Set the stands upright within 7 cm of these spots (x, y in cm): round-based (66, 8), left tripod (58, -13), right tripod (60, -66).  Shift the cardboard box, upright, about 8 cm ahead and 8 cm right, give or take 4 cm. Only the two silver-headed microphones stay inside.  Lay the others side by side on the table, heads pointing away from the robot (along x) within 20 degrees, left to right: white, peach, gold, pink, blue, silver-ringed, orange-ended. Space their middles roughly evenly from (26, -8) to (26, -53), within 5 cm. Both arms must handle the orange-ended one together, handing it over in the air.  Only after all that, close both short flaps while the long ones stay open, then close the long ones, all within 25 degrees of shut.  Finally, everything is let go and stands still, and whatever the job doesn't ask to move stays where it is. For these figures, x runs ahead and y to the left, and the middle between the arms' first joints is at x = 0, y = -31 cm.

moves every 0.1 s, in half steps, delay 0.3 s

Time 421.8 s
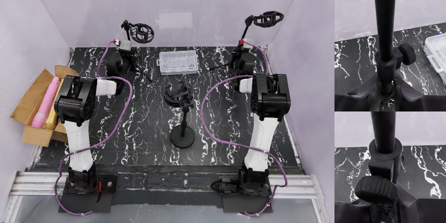C560 R581686440505512599600499495013 L453681434525511596597500475019

R513534501501506504540 L484518486496496501500
R512536499499504504540 L481522474494496502500
R512538497497504503540 L475520445492496502500
R511554493491504504511 L467520416492496502500
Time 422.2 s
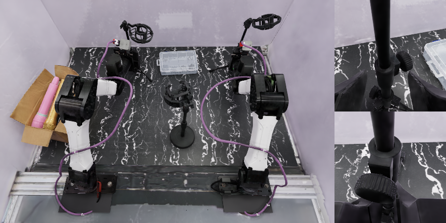C560 R582686441506508599600499494015 L453678434525507597597500475059

R512566491486504504507 L466502403494496502500
R510568475485504504500 L475476403502498499511
R508566459485504504500 L485468405504500499511
R505554447486504504500 L493482403502502499508
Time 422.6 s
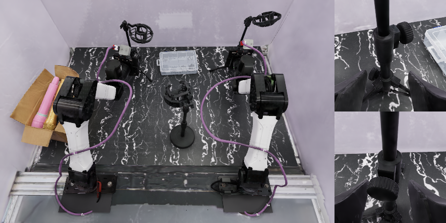C560 R582682442506503600600499494059 L451684425525513596597500475059

R500536430488504503500 L511498402496508501500
R498508420494502502500 L526504404494510502500
R496480412 L543508404495514503500
R497458433506502500500 L535508422495510503500
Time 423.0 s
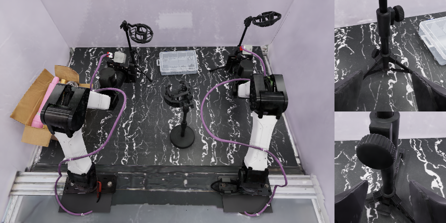C560 R582692436507510599600499494059 L449680413525510596597500475070

R493450436504498501500 L533512421495510503500
R490456430498496501500 L531516420493510504500
R488468414488494501500 L535520406491512504500
R487476427488494501500 L529516420493510504500
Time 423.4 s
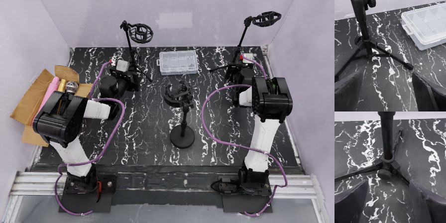C560 R582691425507511599600499493059 L457679402532511594595500468070

R485480425481490499500 L527518421493510506500
R481494418471486499500 L526524419491508506500
R476506403460482498500 L531530407489510507500
R480508416464484497500 L527526421489508507500
